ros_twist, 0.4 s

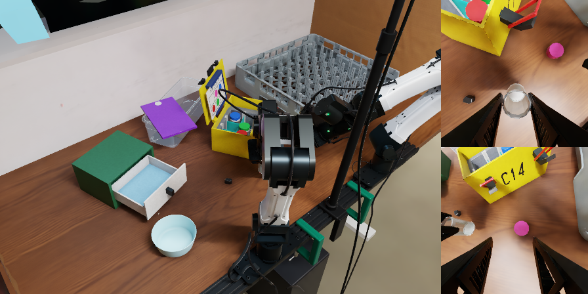R 201 -92 88, 64 23 -73, 10 -97 -21, 59. L 225 50 83, 34 -33 -88, -62 -78 5, 39. Camera -356 698 881, 58 -48 -66, -63 -77 0

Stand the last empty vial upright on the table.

right_twist: {linear: {x: 0.026, y: -0.001, z: -0.063}, angular: {x: -0.21, y: 0.03, z: 0.09}}
right_gripper: {position: 0.060}
left_twist: {linear: {x: -0.002, y: 0.001, z: -0.020}, angular: {x: 0.00, y: 0.00, z: -0.01}}
left_gripper: {position: 0.000}
